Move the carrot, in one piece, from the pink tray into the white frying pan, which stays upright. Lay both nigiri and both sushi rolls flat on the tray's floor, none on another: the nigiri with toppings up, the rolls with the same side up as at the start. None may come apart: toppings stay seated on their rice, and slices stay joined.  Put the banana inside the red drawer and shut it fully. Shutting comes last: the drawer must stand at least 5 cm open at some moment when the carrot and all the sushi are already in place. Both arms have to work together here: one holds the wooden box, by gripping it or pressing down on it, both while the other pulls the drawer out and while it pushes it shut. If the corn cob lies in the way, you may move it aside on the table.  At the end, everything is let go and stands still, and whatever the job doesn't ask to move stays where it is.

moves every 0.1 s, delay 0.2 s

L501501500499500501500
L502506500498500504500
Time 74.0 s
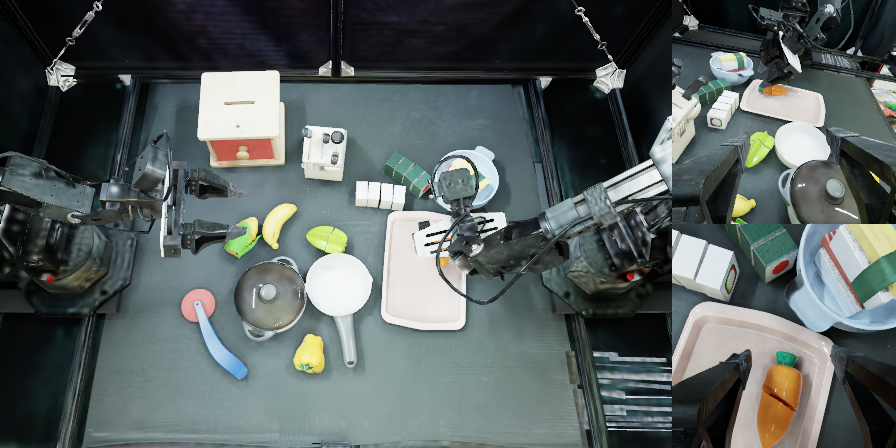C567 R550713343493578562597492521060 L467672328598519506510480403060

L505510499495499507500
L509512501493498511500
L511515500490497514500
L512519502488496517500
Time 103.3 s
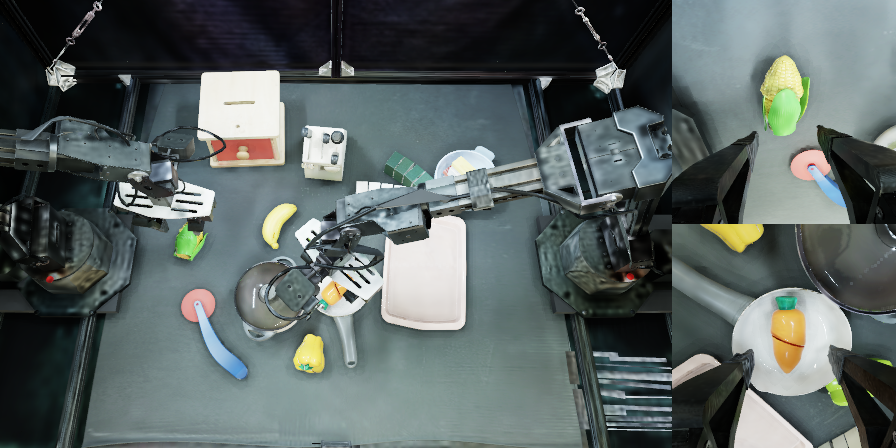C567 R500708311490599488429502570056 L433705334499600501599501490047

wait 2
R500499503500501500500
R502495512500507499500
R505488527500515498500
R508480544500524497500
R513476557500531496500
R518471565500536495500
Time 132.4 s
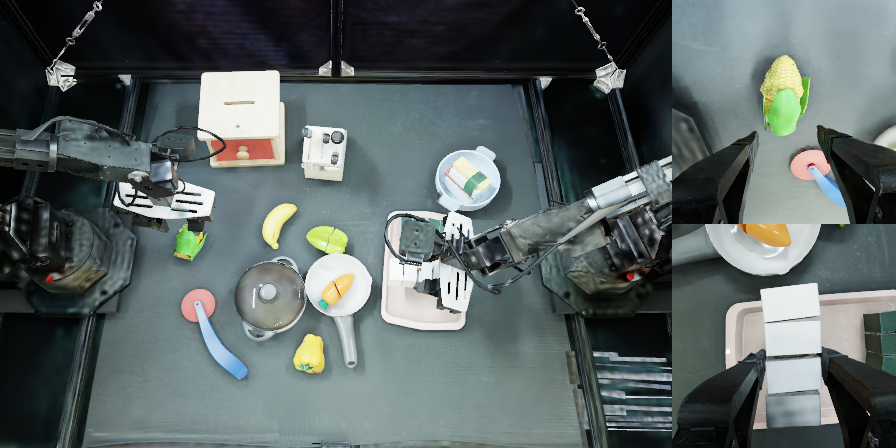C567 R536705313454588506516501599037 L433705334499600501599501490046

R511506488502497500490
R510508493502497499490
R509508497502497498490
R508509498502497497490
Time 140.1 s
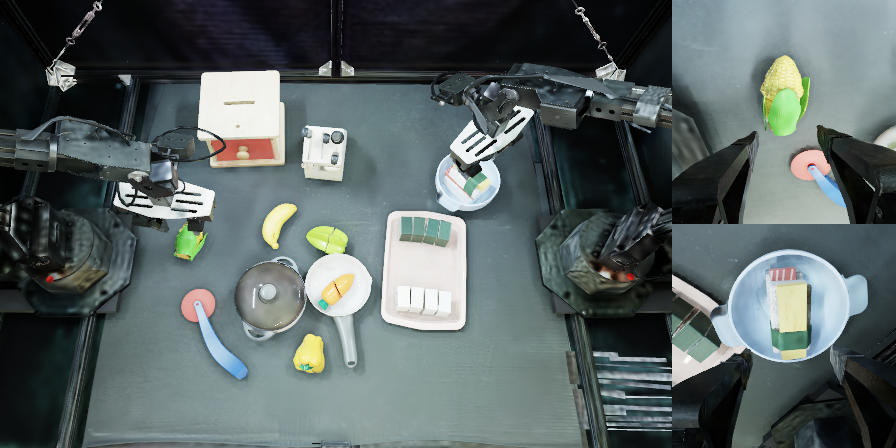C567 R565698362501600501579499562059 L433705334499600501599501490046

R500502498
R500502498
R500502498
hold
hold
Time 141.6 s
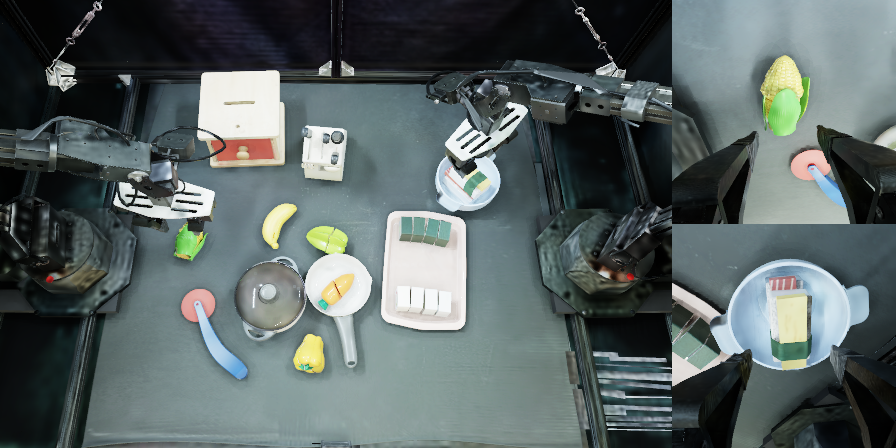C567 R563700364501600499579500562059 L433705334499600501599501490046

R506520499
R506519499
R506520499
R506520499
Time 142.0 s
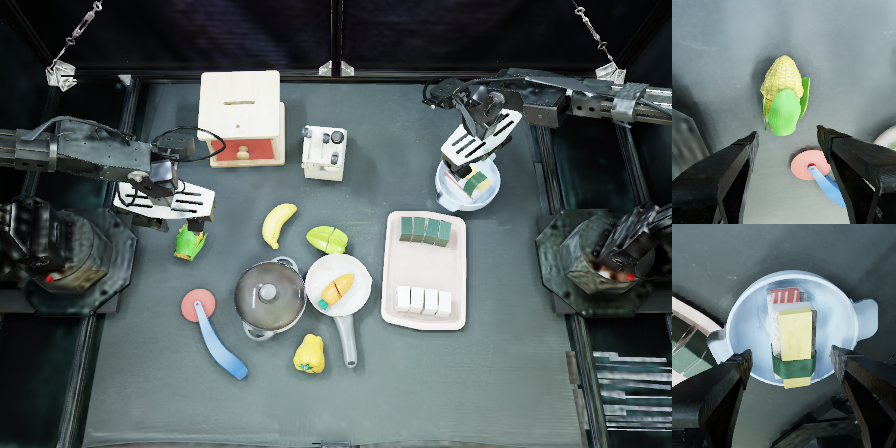C567 R562705365500600500579500562059 L433705334499600501599501490046

R507515499
R507509499
R507506498
R507505498499501499494
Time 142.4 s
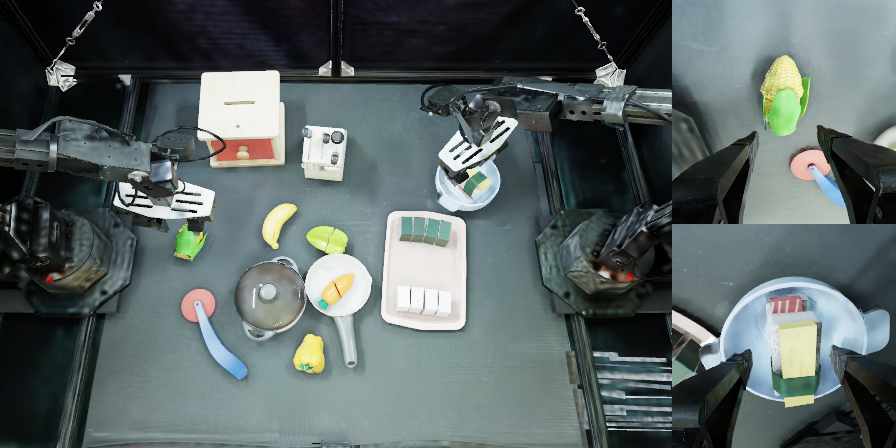C567 R562710365500600500579500562059 L433705334499600501599501490046

R507504498499501499494
R507504499
R505503500
R503501500
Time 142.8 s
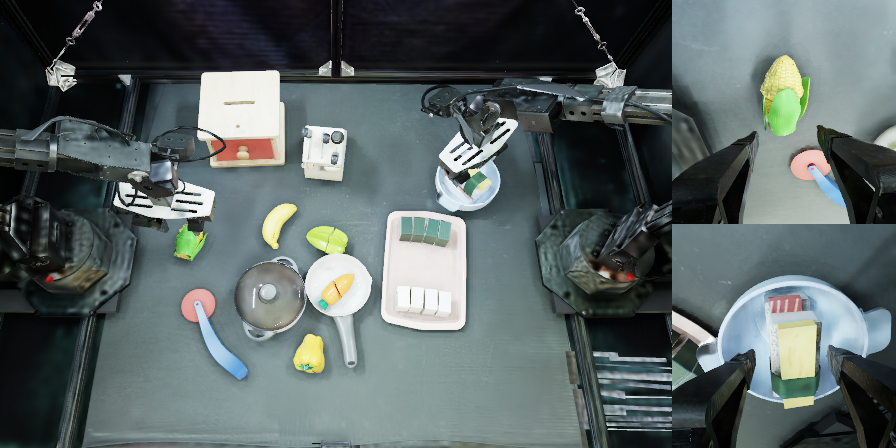C567 R563710365501600499579500562054 L433705334499600501599501490046

hold
R501500499500500500494
R500500499500500500494
hold
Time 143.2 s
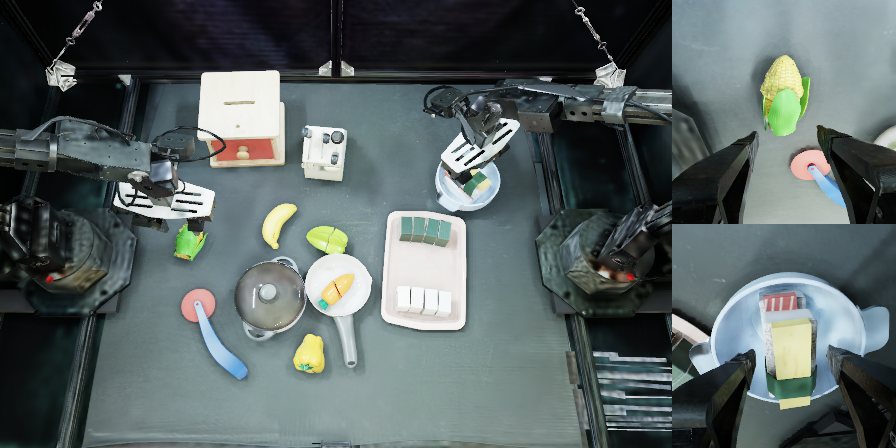C567 R564711365501600499579500561053 L433705334499600501599501490046

hold
hold
hold
R499499500500500500482
R499499500500500500482
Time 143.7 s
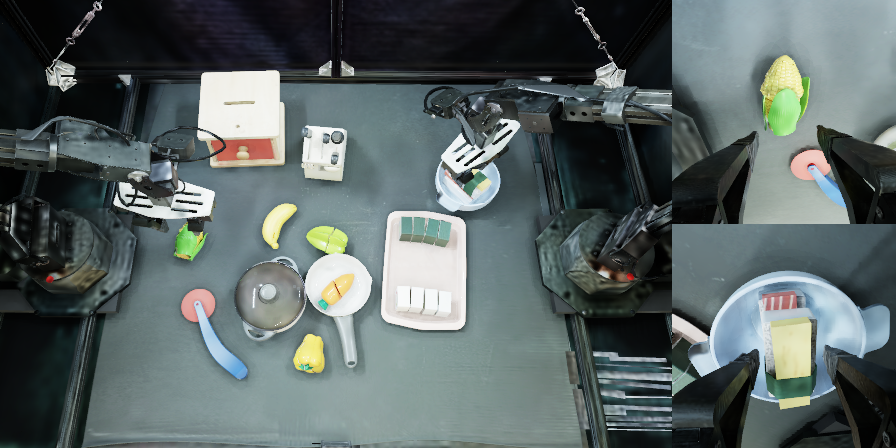C567 R564711364501600499579500561048 L433705334499600501599501490046

R500500500500500500490
R499499501500500500493
R500500500500500500492
R499500500500500500492
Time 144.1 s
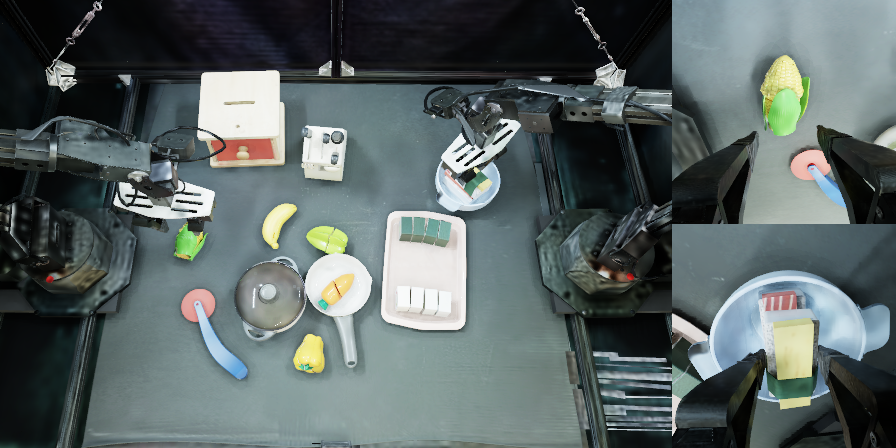C567 R564711364501600499579500561039 L433705334499600501599501490046

R500494501
R499488501
R498482501
R496479502
R497483503
R497483503
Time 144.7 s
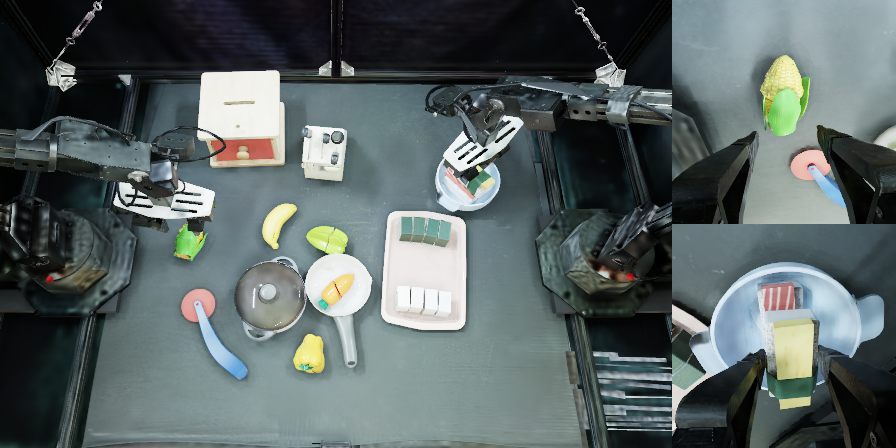C567 R565708364503600498579499561039 L433705334499600501599501490046

R497482503
R497479503
R496478503
R497483502
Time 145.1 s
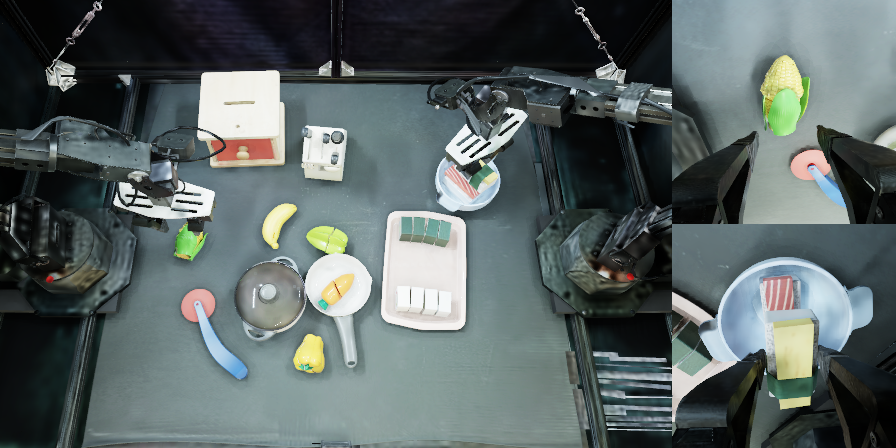C567 R565704364503600498579499561039 L433705334499600501599501490046

R497489502
R497494502
R496495503
R496496503
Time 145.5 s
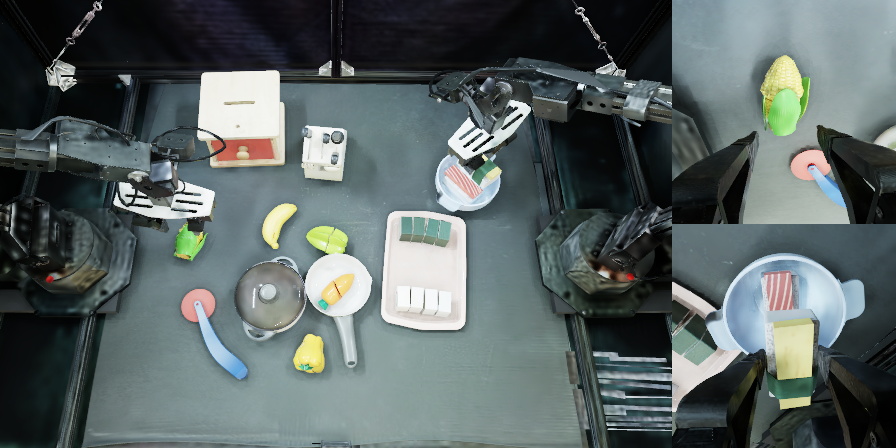C567 R565699364503600498579499561039 L433705334499600501599501490046

R496496503
R498497502
R499498501
hold
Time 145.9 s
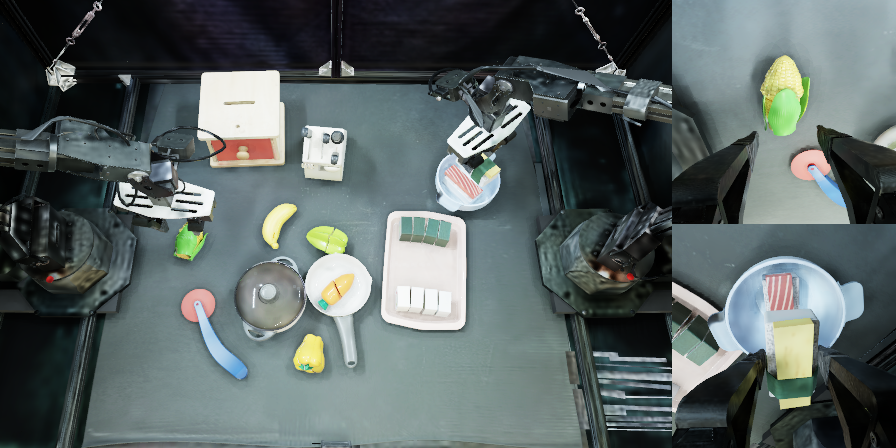C567 R564698364502600498579499561039 L433705334499600501599501490046

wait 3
R500500500
R497501497500502500490
R492502494500505500490
R486502491500507500490
R481503487500508500490
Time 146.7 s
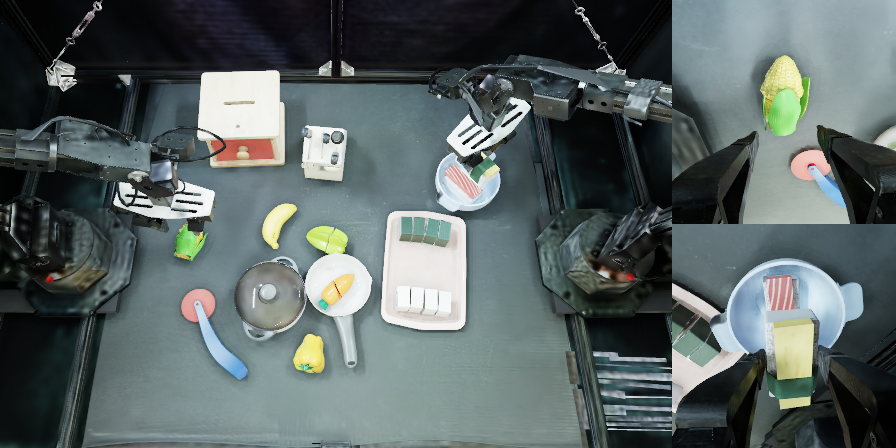C567 R564698364501600499581500559039 L433705334499600501599501490046

R478506483500510500490
R476507480500511500490
R474508476499512499490
R473508474499514499490
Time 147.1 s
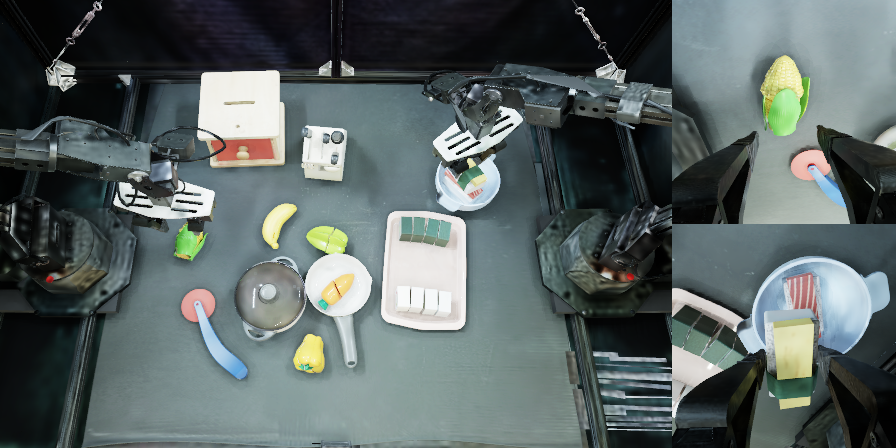C567 R558698360501600499588500548039 L433705334499600501599501490046

R472508471500515499490
R473508468500515499490
R474509466500514499490
R476509466500514500490
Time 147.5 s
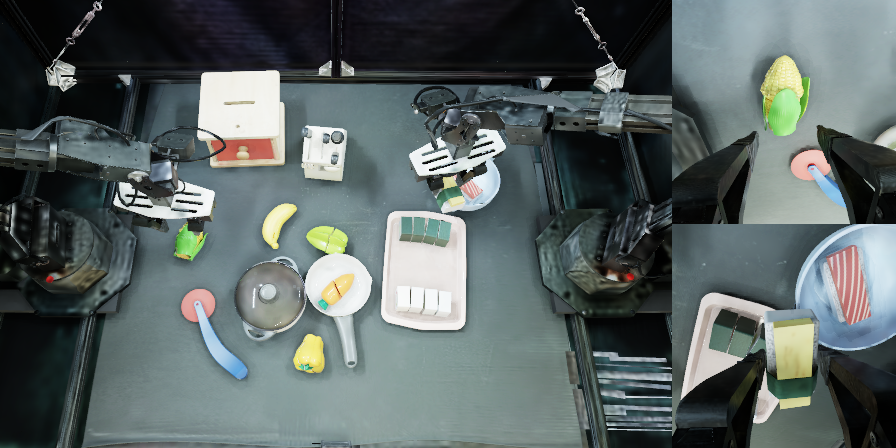C567 R549700351501600499596499529039 L433705334499600501599501490046

R478509466500514500490
R481509467500513499490
R483509467500512499490
R485508469500511499490
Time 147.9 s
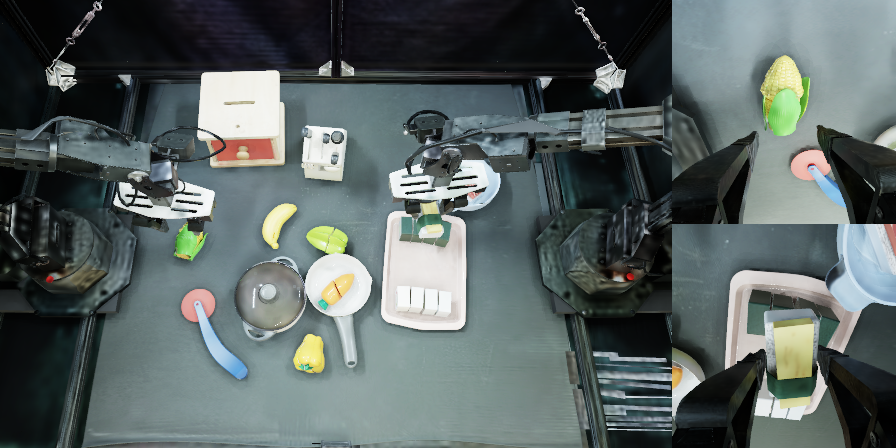C567 R541703339501600499600500509039 L433705334499600501599501490046

R488507472500510499490
R491507477500508499490
R494506482500506499490
R496505488
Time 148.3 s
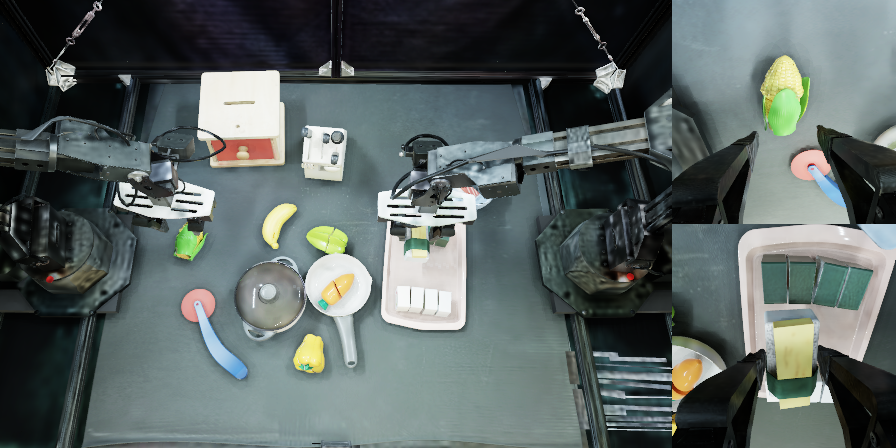C567 R536705329501600499600499494039 L433705334499600501599501490046

R499503494
R500503497
R500503498
R500503498
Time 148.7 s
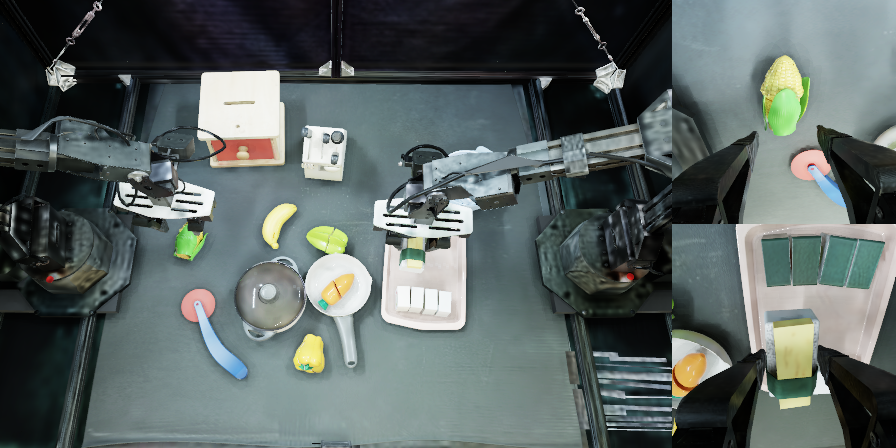C567 R534705326501600499599499489039 L433705334499600501599501490046

R501503498
R501502498
hold
hold
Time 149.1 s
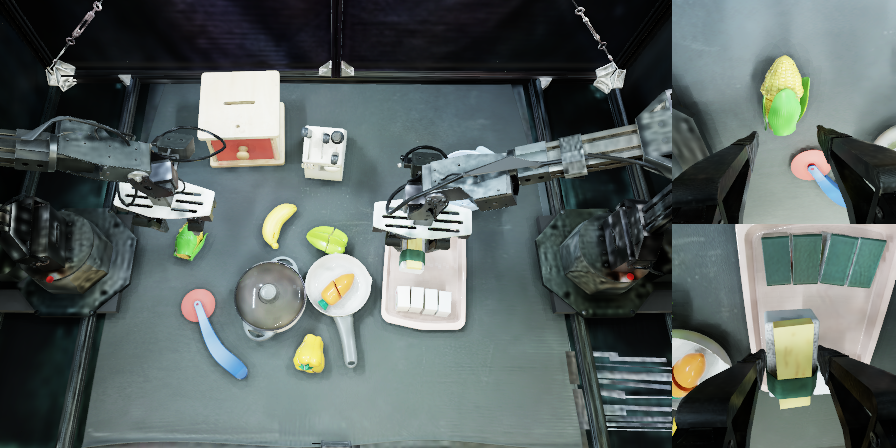C567 R534706325501600499599499490039 L433705334499600501599501490046

R501501501
hold
R500506500
R498511500
R499511500
R501514500
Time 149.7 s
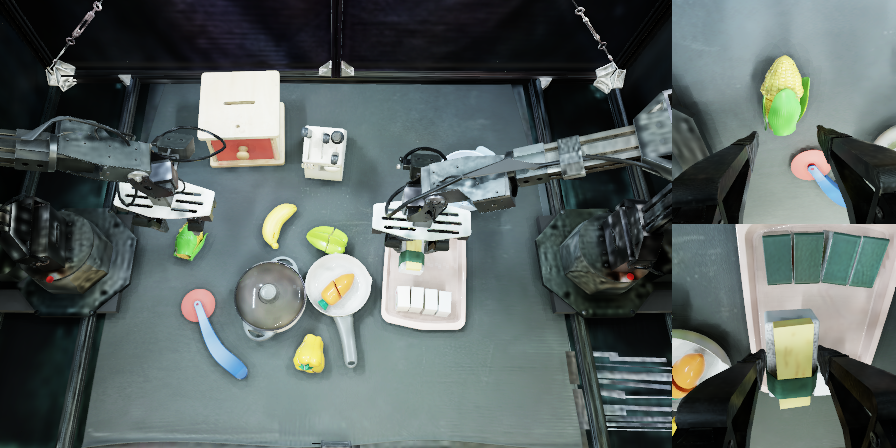C567 R534707325501600499599499490039 L433705334499600501599501490046

R503517500
R504520499
R505518500
R505518500
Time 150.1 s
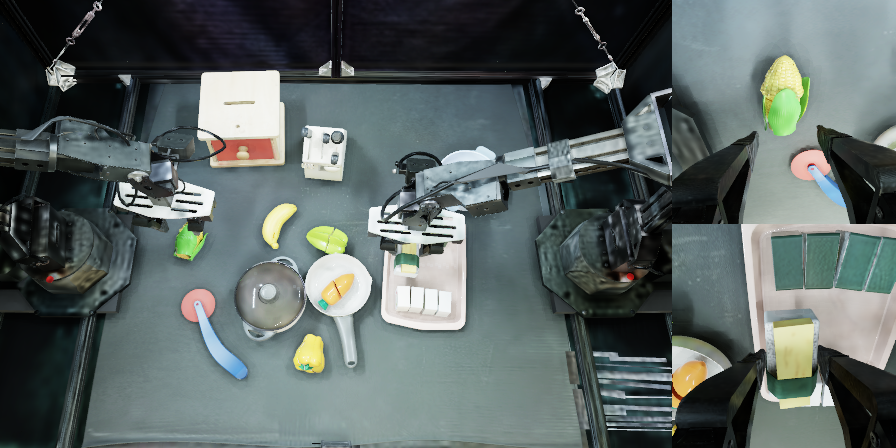C567 R532710325500600499599500490039 L433705334499600501599501490046

R506519499
R506520499
R506514499
R505508500
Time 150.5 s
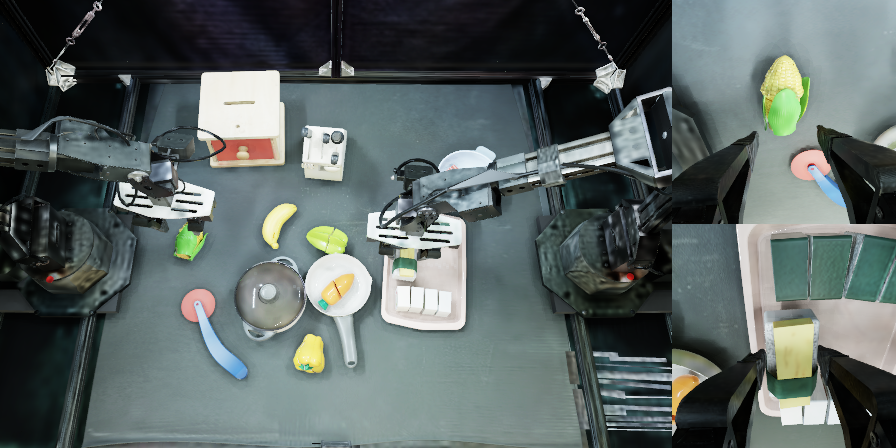C567 R532716325500600499599500490039 L433705334499600501599501490046

R506504500
R506503500
R506503500
R506503499500500499514
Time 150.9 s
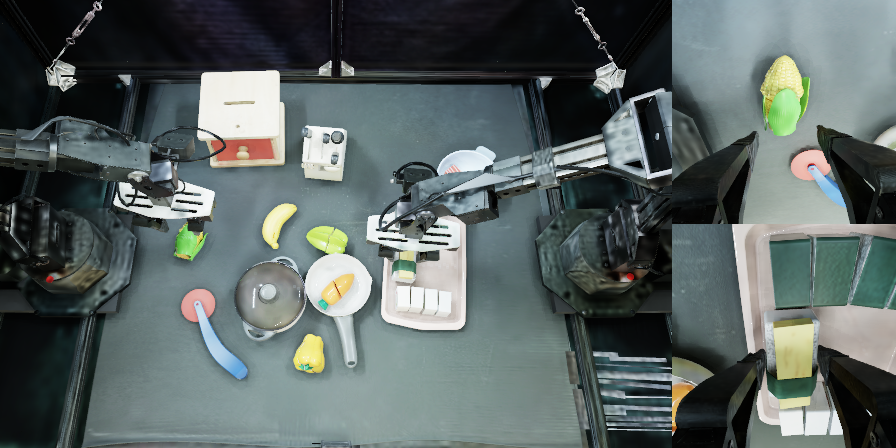C567 R532718325500600499599500490039 L433705334499600501599501490046

R504502500500500499510
R502501500500500500506
hold
hold
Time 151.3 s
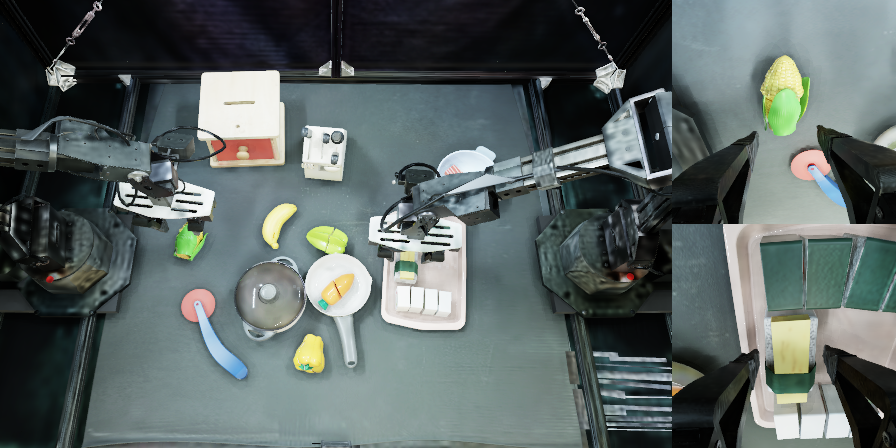C567 R534719325501600499599499490048 L433705334499600501599501490046

hold
R500493500
R500487500
R499481500
R497479500
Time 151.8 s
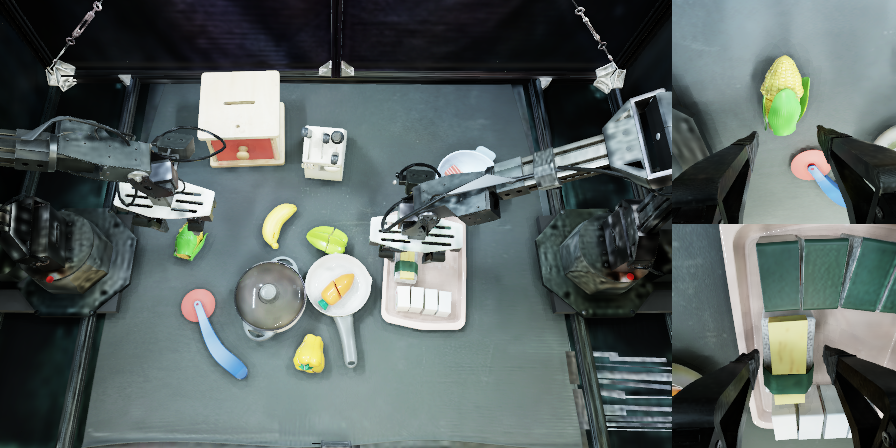C567 R534719325502600499599498490048 L433705334499600501599501490046

R495478500
R494483500
R493482501500501502505
R494480500500500502505
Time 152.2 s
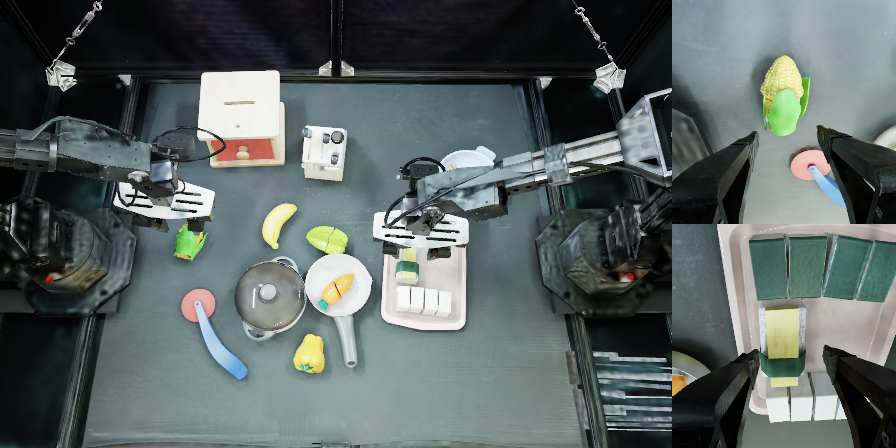C567 R535714325503600499599497490048 L433705334499600501599501490046

R494478500
R494480500
R494486500
R494491500
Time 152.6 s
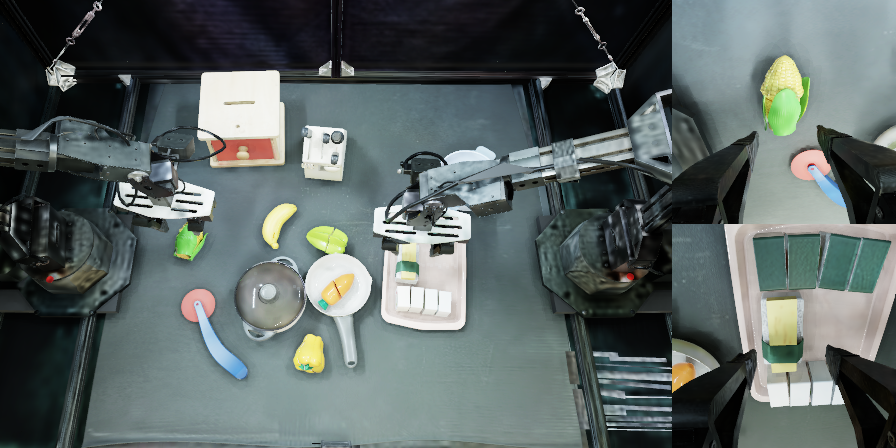C567 R535709325503600499599497490052 L433705334499600501599501490046

R494494500
R494494500
R494494500
R495495500
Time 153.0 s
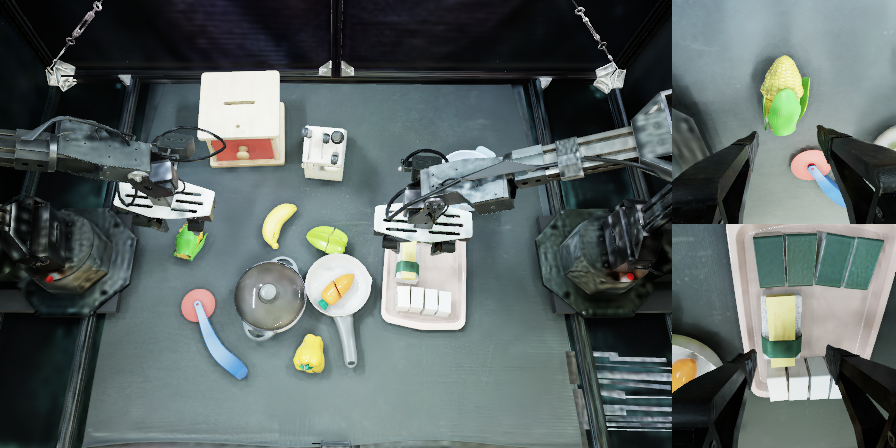C567 R535707325503600499599497490052 L433705334499600501599501490046

R497497500
hold
hold
hold
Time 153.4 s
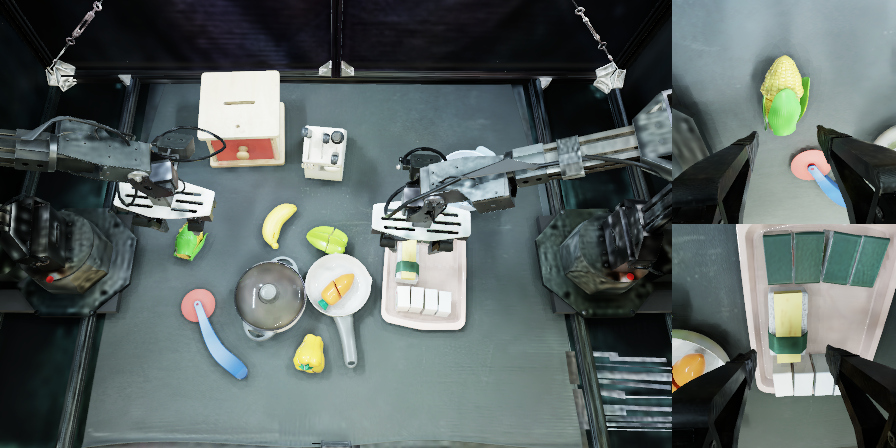C567 R534706325501600499599498490052 L433705334499600501599501490046

hold
R500500501
R502500505500498500500
R504500511500495500500
R507500518500493500500
R512501526501492499500
R517502531501490499500
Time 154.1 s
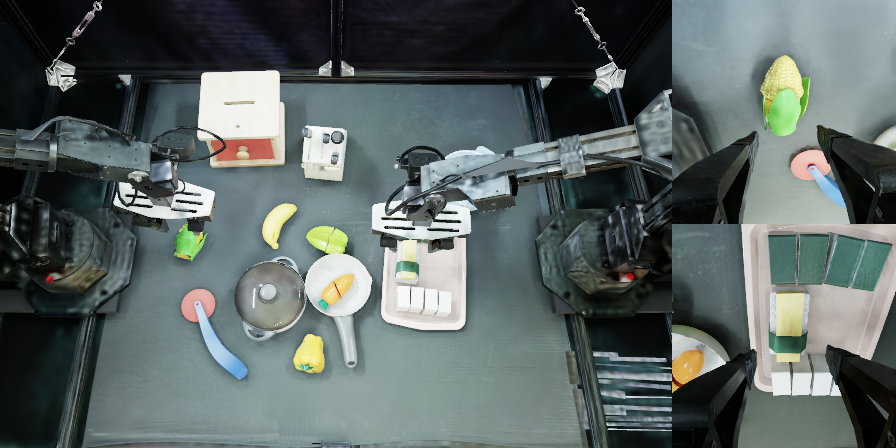C567 R534706326501600499600499495052 L433705334499600501599501490046

R521503533500488498500
R523503534500487498500
R527504535500486498500
R529504535500486499500
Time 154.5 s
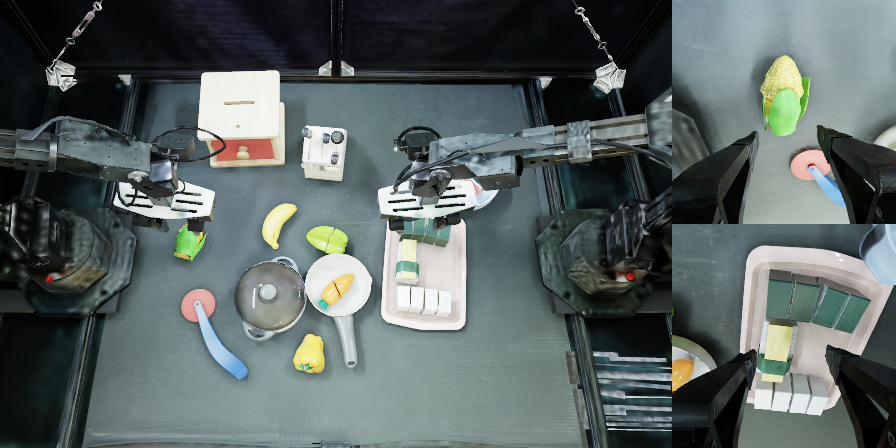C567 R537705336500600499599500511052 L433705334499600501599501490046

R530504535500485499500
R532505532500485498500
R532504530500485498500
R532504527499486498500
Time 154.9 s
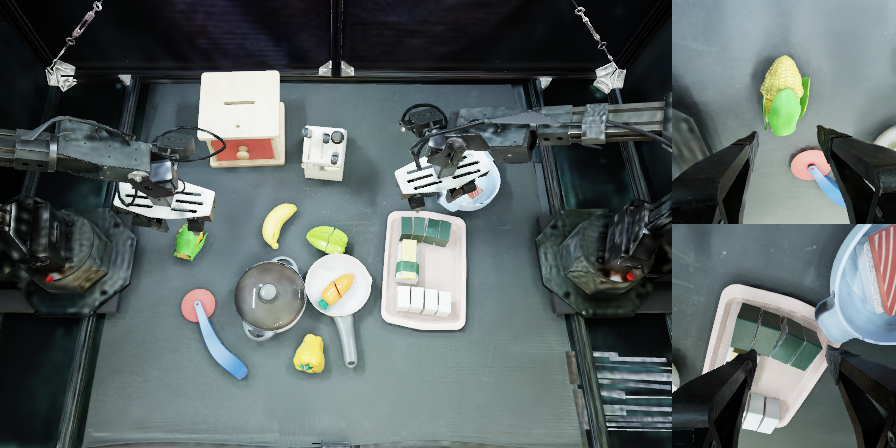C567 R545704347500600499595500531052 L433705334499600501599501490046

R532505526499486499500
R531505522499488499500
R529505518500489499500
R525505515499490499500
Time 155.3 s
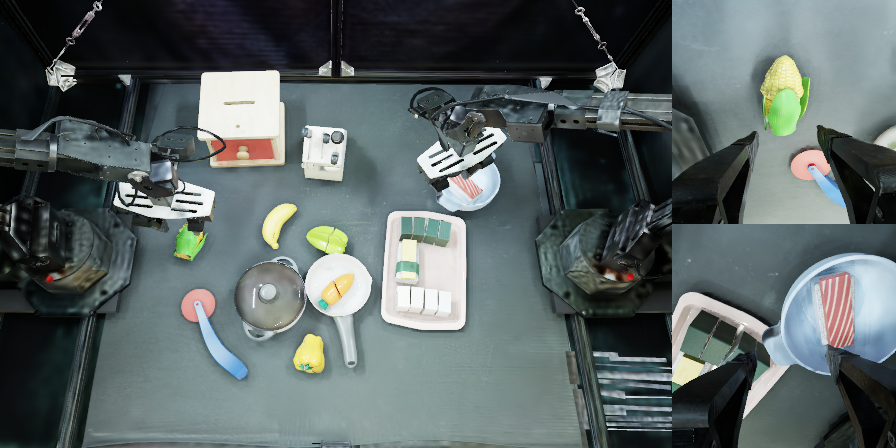C567 R554704357500600499587500550052 L433705334499600501599501490046

R522506511499492498500
R518506509499495498500
R514505505499497499500
R511506502
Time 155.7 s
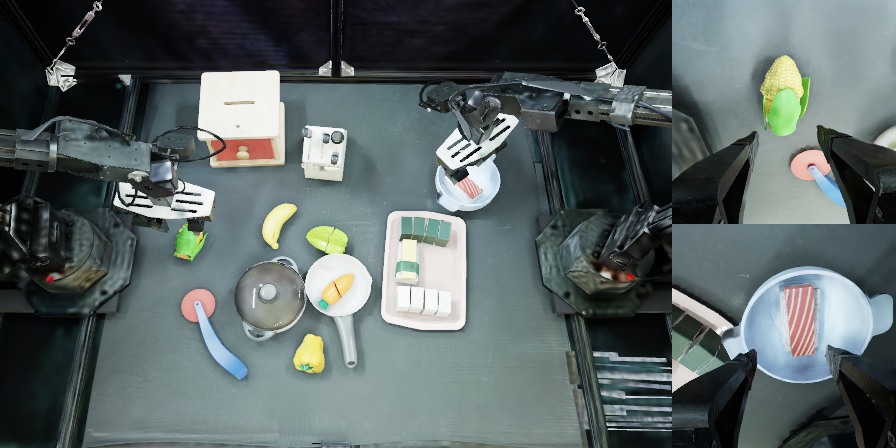C567 R561704363500600500579500561052 L433705334499600501599501490046

R508506500
R506505499
R505505499
R505505499
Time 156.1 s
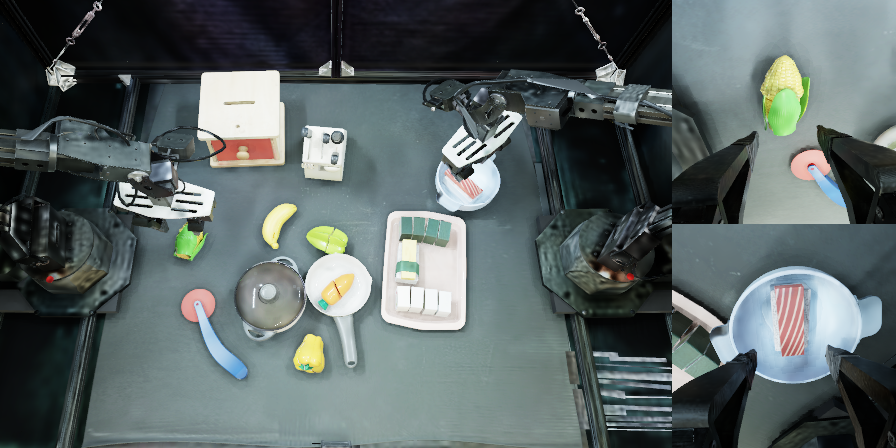C567 R562704364500600500578500563052 L433705334499600501599501490046

R504505499
R503504499
R502503500
R501501500
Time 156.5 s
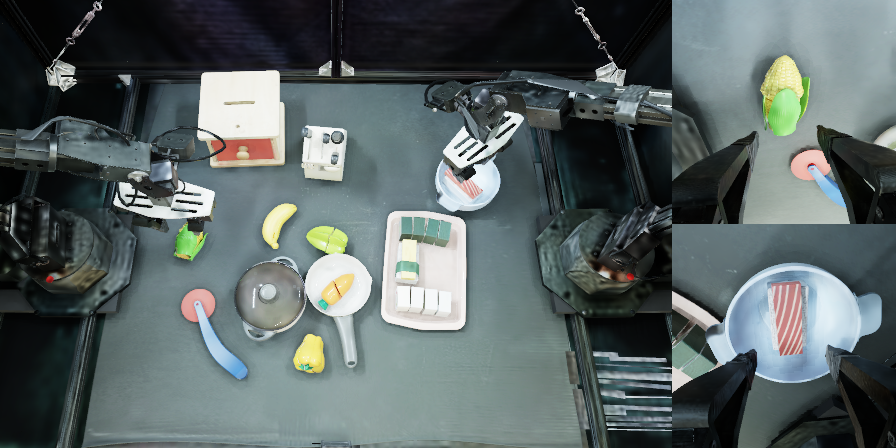C567 R563705363500600499578500562052 L433705334499600501599501490046

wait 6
R499506501
R498512501
R497516502
R498517501
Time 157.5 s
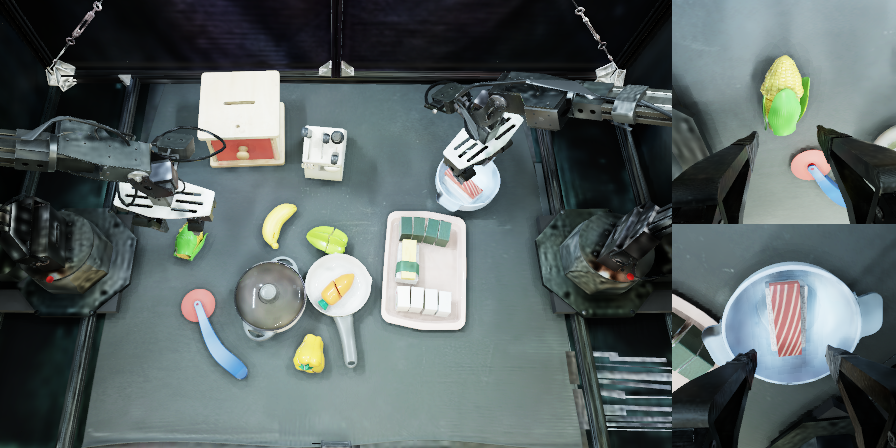C567 R563706364501600499578500562052 L433705334499600501599501490046

R499515501
R500515500
R501516499
R501516499
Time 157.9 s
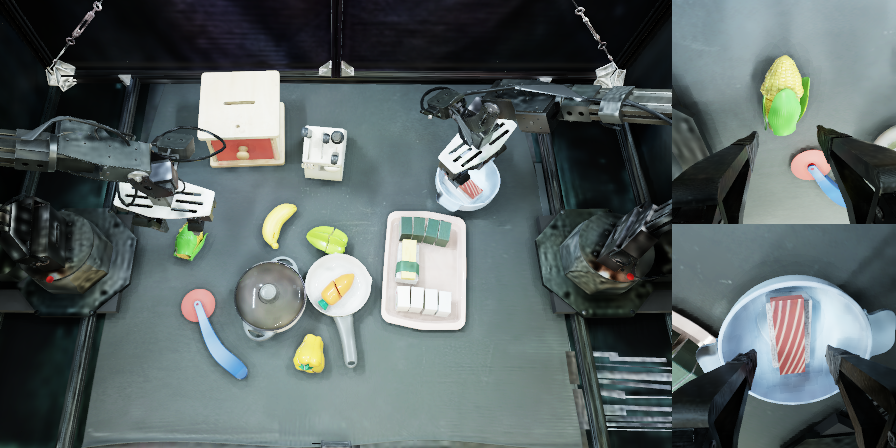C567 R563711364501600499578500562052 L433705334499600501599501490046

R501516499
R501517499
R501516498
R501510499
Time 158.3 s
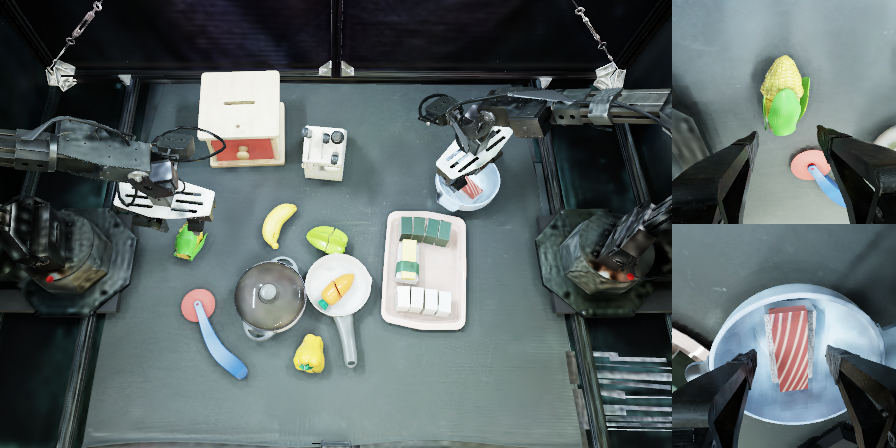C567 R563717364501600499578500562052 L433705334499600501599501490046

R501505499
R501503498
R501501498
R502501499
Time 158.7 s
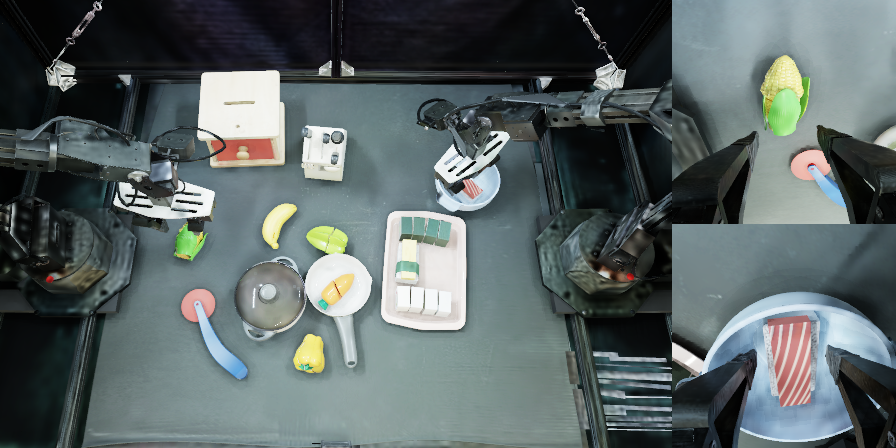C567 R562720364501600499578500562052 L433705334499600501599501490046

R501501499
hold
R500500499500499500493
R500500499500500500493
R500500500500500500495
